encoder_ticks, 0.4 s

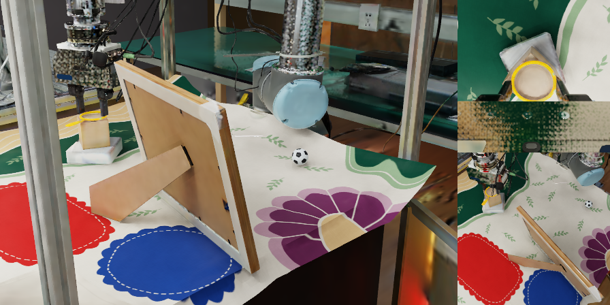R joints -32 -95 110 -106 -90 131, 437 -139 100, 0 0 -100, -31 95 0, 55. Camera 1105 955 477, -66 -67 -35, -71 70 0
1689,973,3297,842,1029,3538,55

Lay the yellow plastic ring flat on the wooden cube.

1689,972,3299,842,1029,3538,78
